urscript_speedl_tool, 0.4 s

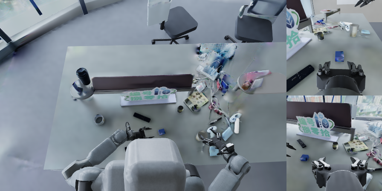R 449 1177 291, -32 59 74, 92 0 39, 89. L 87 1334 319, 83 50 24, 28 -1 -96, 64. Camera 1394, 1 90 44, 100 -1 0

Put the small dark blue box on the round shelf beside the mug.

speedl(in_tool([0.000, 0.000, 0.000, 0.00, 0.00, 0.00]), a=5) # right
rq_move(0) # right
speedl(in_tool([0.009, 0.005, 0.073, 0.01, 0.05, 0.00]), a=5) # left
rq_move(72) # left
